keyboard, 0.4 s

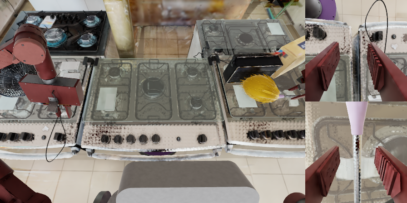R 691 651 375, -14 98 13, 1 -13 99, 40. L -339 535 223, -14 94 -31, -99 -14 3, 31. Camera 756, 0 89 46, 100 0 0

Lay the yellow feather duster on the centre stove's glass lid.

R> a2 f23 w3 x40
